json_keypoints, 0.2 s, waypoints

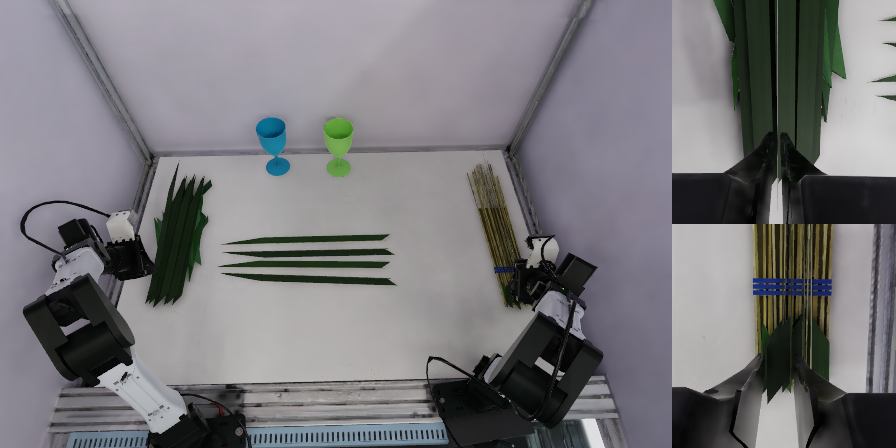R 225 -470 63, 71 -11 -70, -11 -99 4, 20. L 396 422 70, 53 -32 -79, -14 -95 29, 2. Camera -132 26 985, 54 -7 -84, -14 -99 -1
{"right": {"points": [140.0, -456.3, 146.2, 227.4, -449.5, 61.8, 222.9, -489.7, 63.6]}, "left": {"points": [332.7, 460.0, 164.6, 394.4, 411.6, 73.2, 397.6, 432.6, 66.9]}}

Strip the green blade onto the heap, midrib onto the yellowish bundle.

{"right": {"points": [140.5, -456.2, 146.2, 227.3, -454.7, 62.0, 224.0, -484.4, 63.3]}, "left": {"points": [331.7, 459.2, 163.2, 393.0, 410.8, 71.5, 395.9, 429.7, 65.6]}}
